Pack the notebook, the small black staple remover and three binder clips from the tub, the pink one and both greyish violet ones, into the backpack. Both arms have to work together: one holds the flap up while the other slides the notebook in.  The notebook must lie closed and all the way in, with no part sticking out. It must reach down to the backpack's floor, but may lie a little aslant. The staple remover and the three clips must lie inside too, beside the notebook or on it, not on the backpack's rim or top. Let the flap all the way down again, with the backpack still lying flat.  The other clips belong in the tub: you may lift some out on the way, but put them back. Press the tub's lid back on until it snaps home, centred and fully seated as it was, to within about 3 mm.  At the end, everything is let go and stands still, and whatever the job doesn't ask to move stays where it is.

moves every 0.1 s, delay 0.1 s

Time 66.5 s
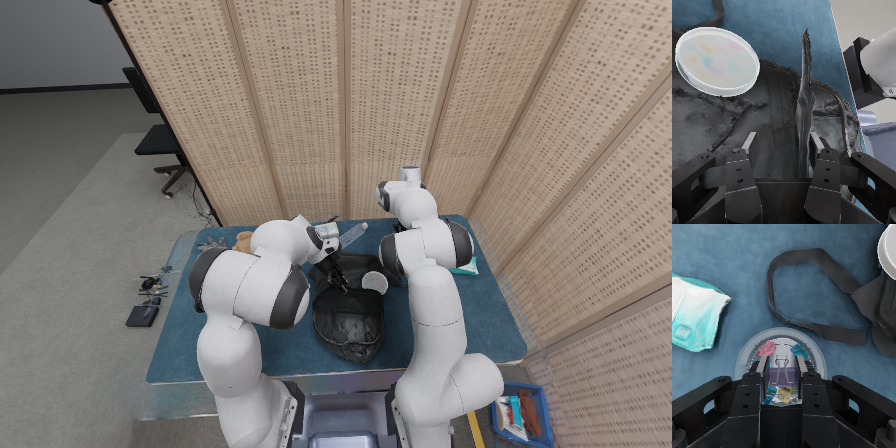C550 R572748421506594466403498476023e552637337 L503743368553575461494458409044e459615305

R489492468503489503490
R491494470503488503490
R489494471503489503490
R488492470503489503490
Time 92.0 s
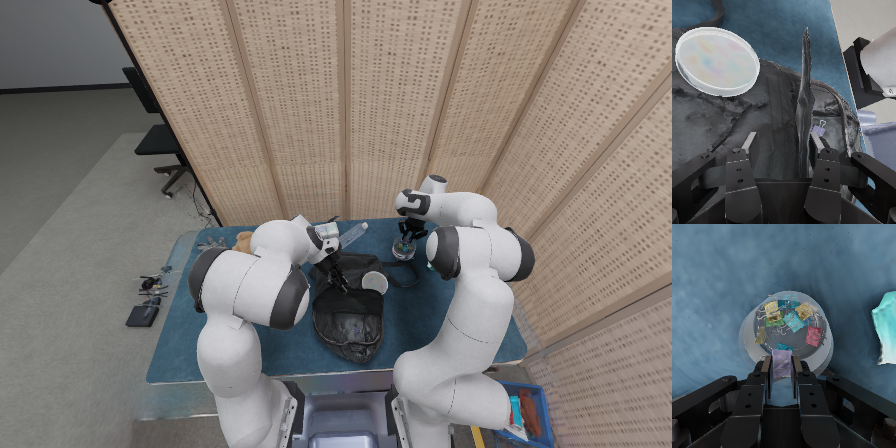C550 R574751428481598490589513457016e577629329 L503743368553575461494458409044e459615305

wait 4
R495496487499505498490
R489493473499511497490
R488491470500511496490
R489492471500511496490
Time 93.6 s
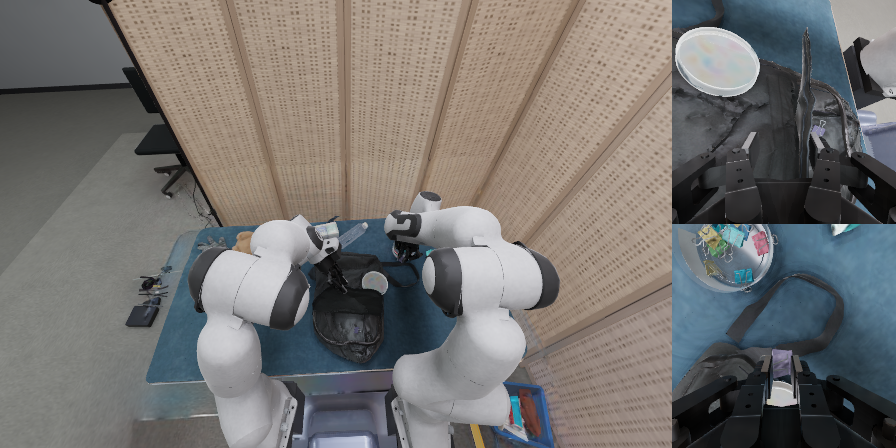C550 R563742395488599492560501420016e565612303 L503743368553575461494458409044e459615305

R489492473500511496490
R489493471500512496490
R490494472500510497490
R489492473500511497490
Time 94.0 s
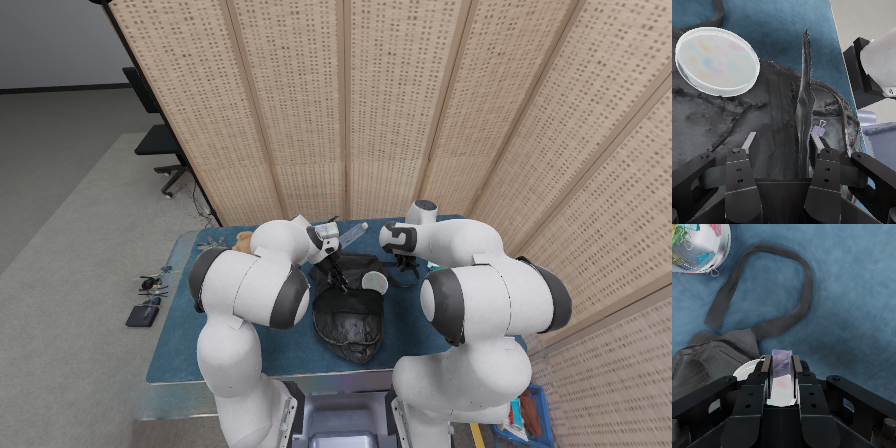C550 R558739383492599493546498411016e561608291 L503743368553575461494458409044e459615305

R489492473499513497490
R489493473499511497490
R488492473499511497490
R488492471499513497490
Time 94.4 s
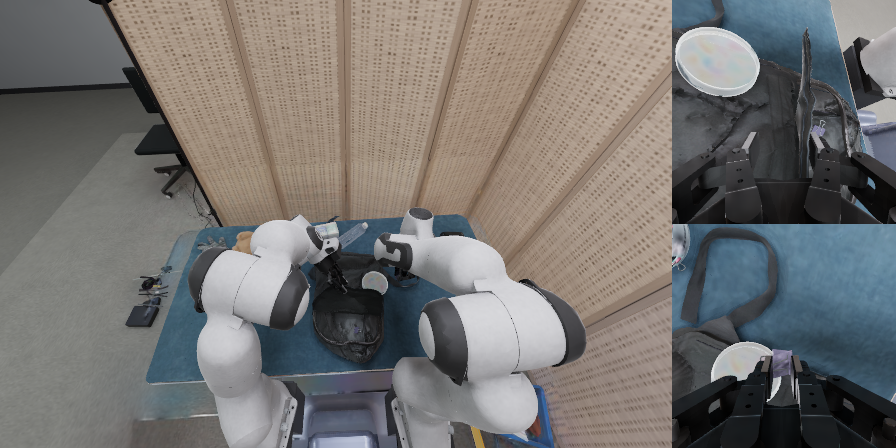C550 R554736372494600493529494404016e558607278 L503743368553575461494458409044e459615305

R489493472499511497490
R485493473500509497490
R483494473499510498490
R480494470499511498490
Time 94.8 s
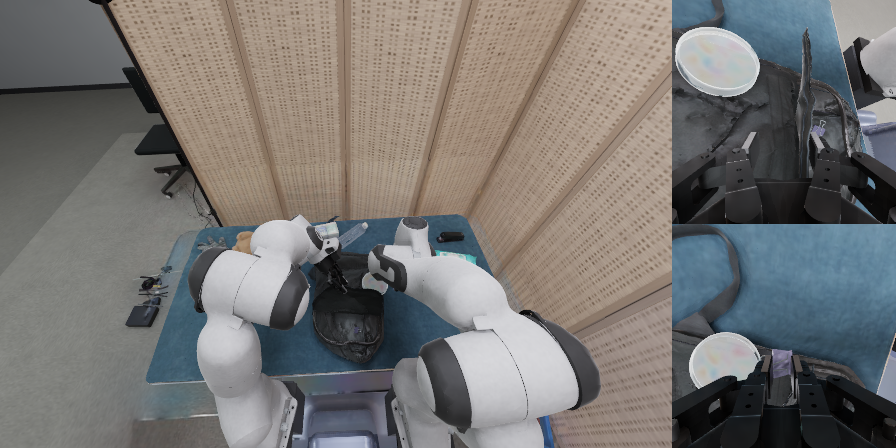C550 R549733360497600492513492401016e555608265 L503743368553575461494458409044e459615305

R489496482500506498490
R485499486500503499490
R478501484500505499490
R470500477500505499490
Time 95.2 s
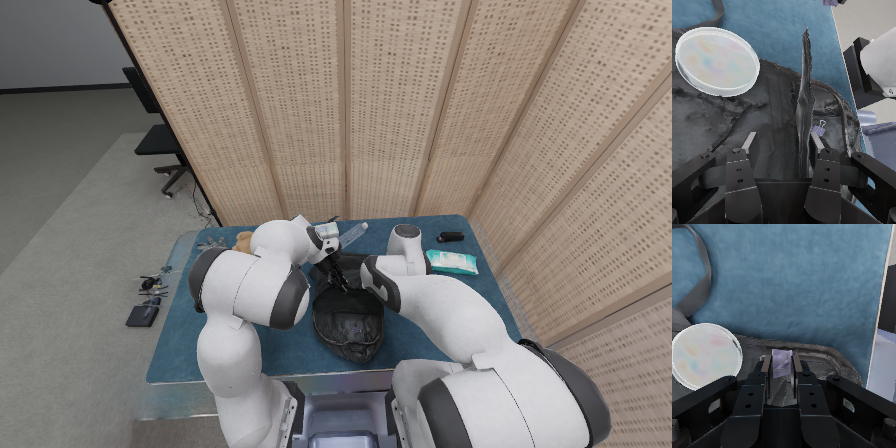C550 R540732350499600491504491400016e553610254 L503743368553575461494458409044e459615305

R481498484501503499490
R482501489
R475504489
R465505484
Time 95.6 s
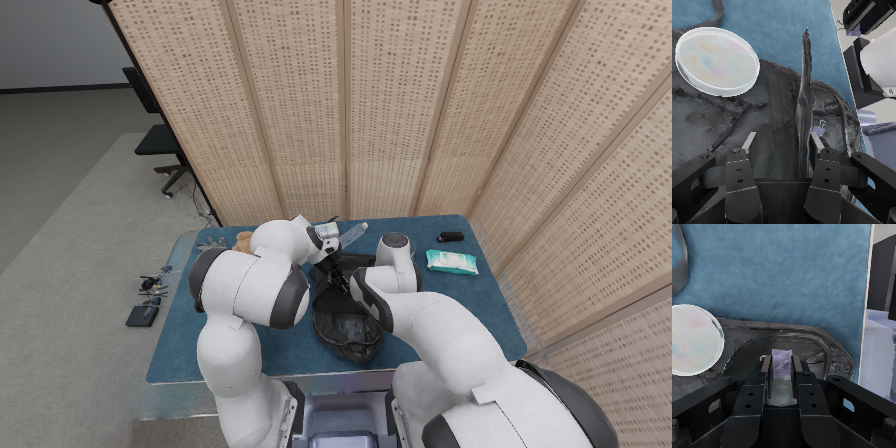C550 R533733345499600491502491400016e553611249 L503743368553575461494458409044e459615305

R478502490
R484509492
R480517491502501500490
R472523487
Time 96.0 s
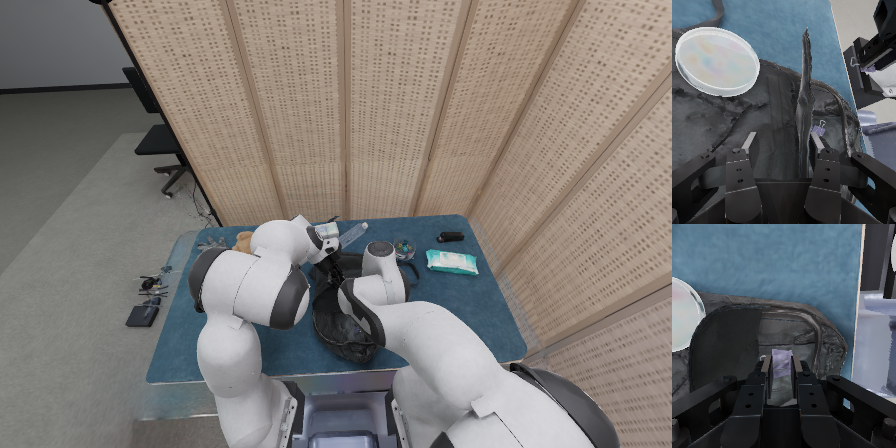C550 R524737340499600492501492400016e554611249 L503743368553575461494458409044e459615305

R482528491504500499490
R493532496504500500490
R498537498505500500490
R497523499503500500490
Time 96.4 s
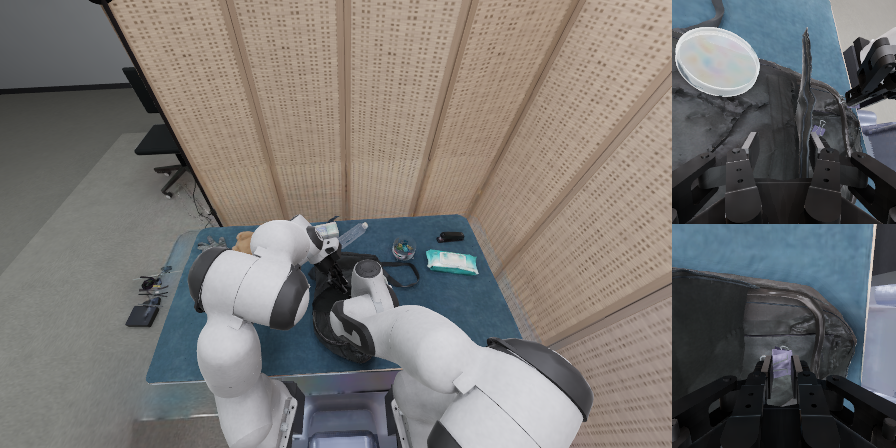C550 R519751336500600497502497400016e552609260 L503743368553575461494458409044e459615305

R497522500502500500490
R498527501502501500490
R499527500e491498541
R499523501
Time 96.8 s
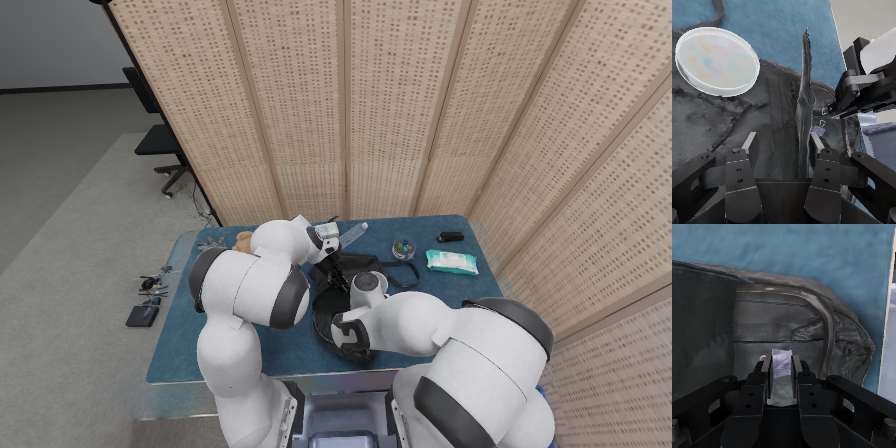C550 R519761335500600499501499400016e549608273 L503743368553575461494458409044e459615305

R499520503
R498516500501500500514
R499507501501500501507
R500497502501499500507
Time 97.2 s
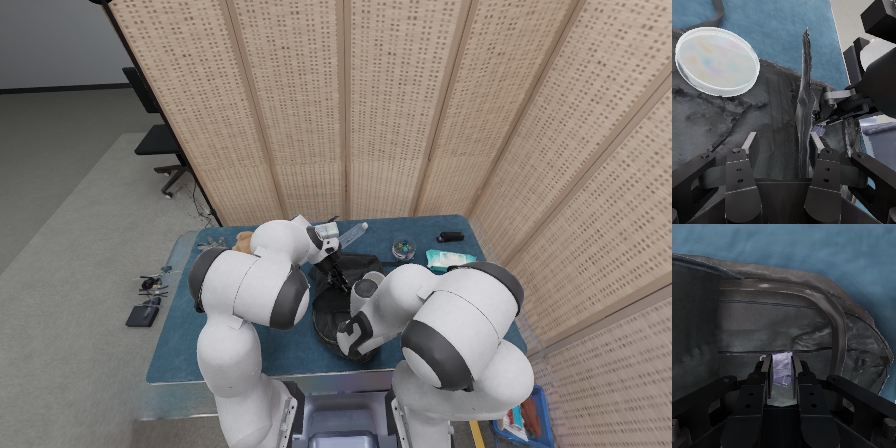C550 R519766336500600500501500400024e548608286 L503743368553575461494458409044e459615305

R499498499
hold
hold
hold
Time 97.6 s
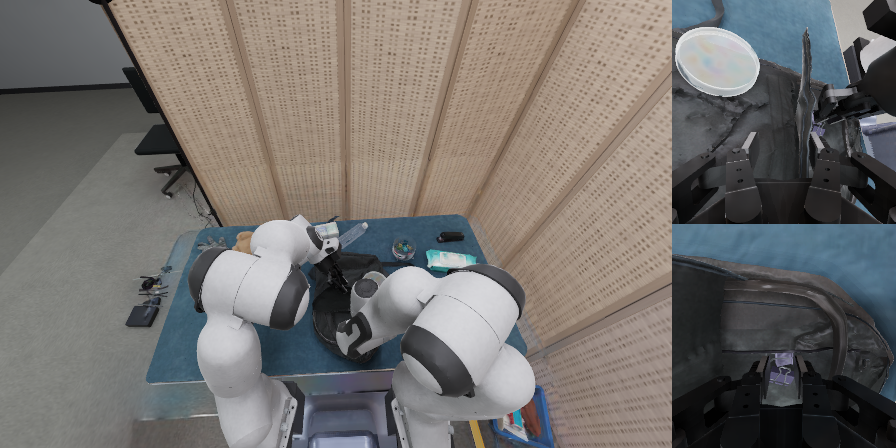C550 R518765336500600500502500400023e548608282 L503743368553575461494458409044e459615305

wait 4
R499483500
R500465500
R498448501499500500492
R500448500496500500492
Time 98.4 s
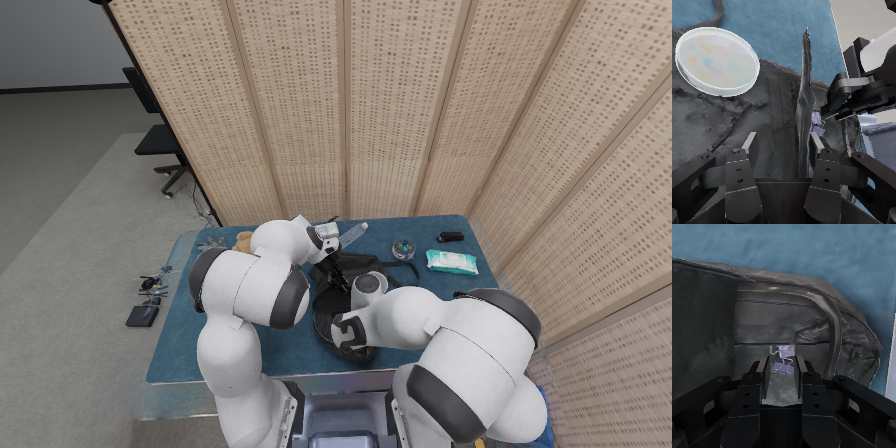C550 R518753336500600500502500400020e549609266 L503743368553575461494458409044e459615305

R509451506493501501482
R515451510493500501488
R524467513495500500490
R529484513
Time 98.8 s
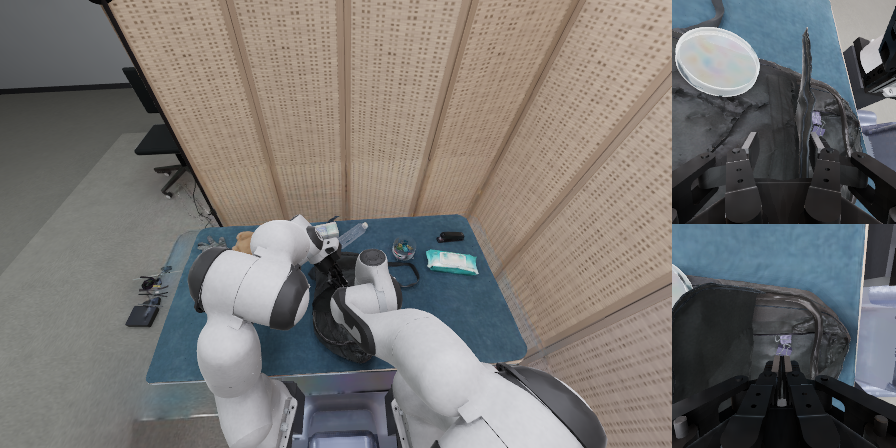C550 R525734341499600492501492400002e551612247 L503743368553575461494458409044e459615305

R532495514
R519495509
R517495509
R523497512
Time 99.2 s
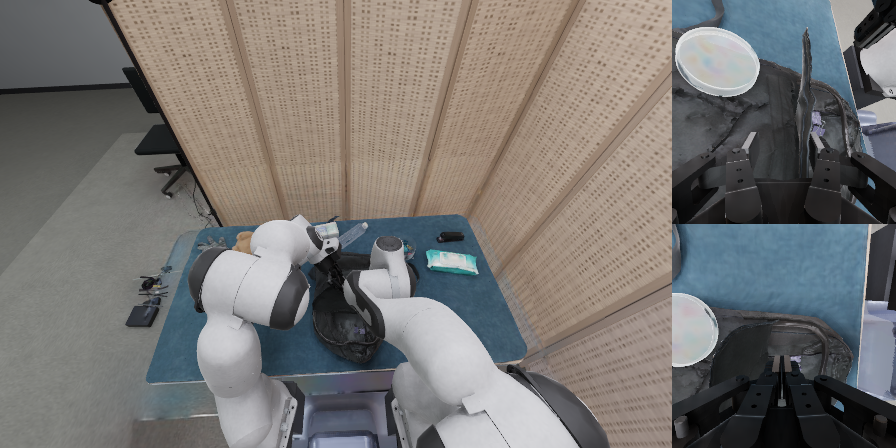C550 R533733345499600492501492400001e551612249 L503743368553575461494458409044e459615305

R533497519
R520499513
R513501516500502500499
R515502522501504499499
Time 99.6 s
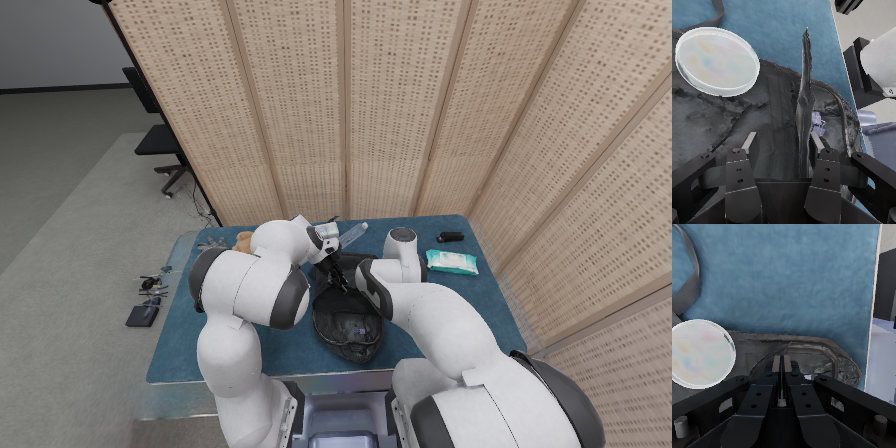C550 R542732352499600492500492400001e550610256 L503743368553575461494458409044e459615305

R523503530500504499499
R514502519
R506503519500503500499
R505505525501505499499
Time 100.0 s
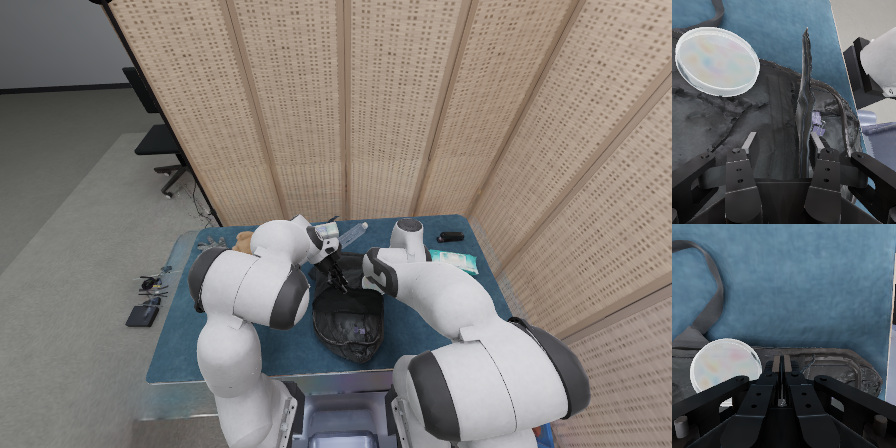C550 R548733362499600492494492400001e552608268 L503743368553575461494458409044e459615305

R510510535501506499499
R507507523500504500499
R504505521500504500499
R502504525501506499499
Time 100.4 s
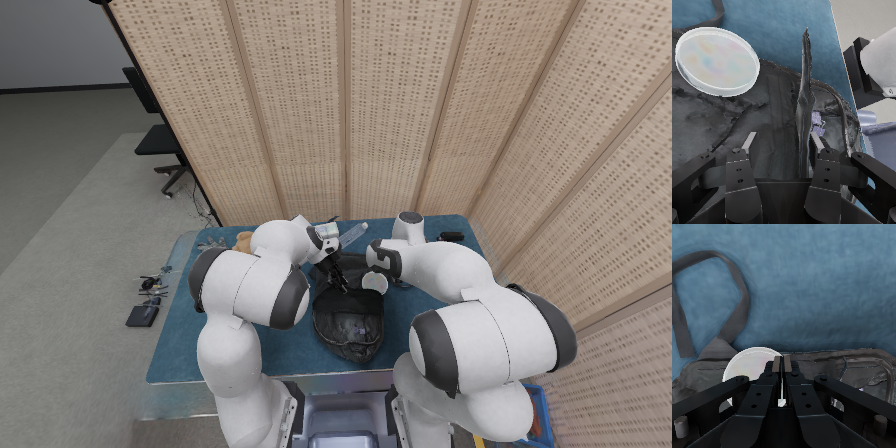C550 R551737372499600493487493401001e555607281 L503743368553575461494458409044e459615305

R505510536501507499499
R505508523500504500499
R504505521500504499499
R503504526501505499499
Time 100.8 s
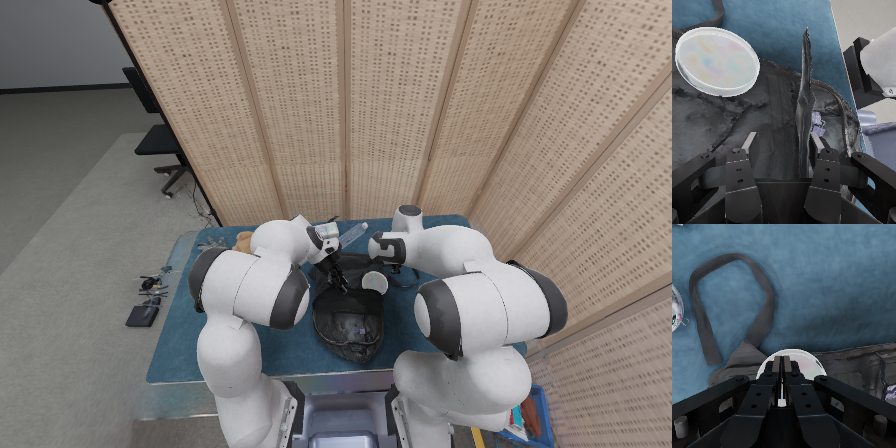C550 R553740383499600495479494402001e560609293 L503743368553575461494458409044e459615305

R505509536501506499499
R505508523500504500499
R505505521500504499499
R503504526501506499499
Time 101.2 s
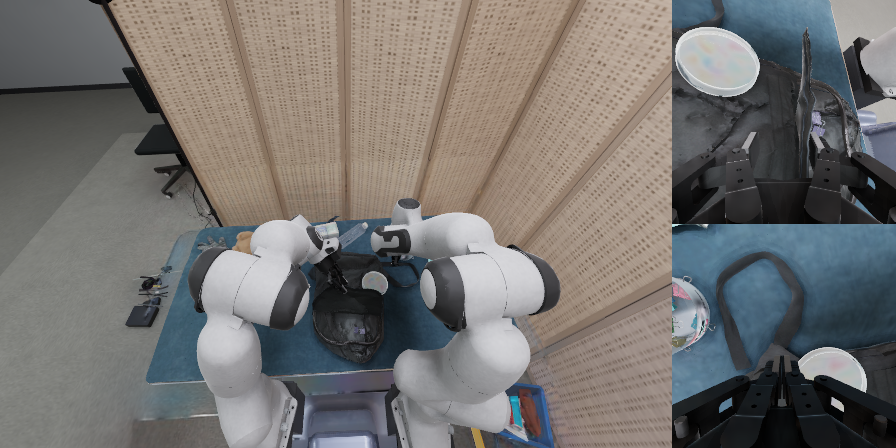C550 R555743394499600496472496404001e565612304 L503743368553575461494458409044e459615305

R505509536501507500499
R505508523500504500499
R504504521500504499499
R503503526501506499499
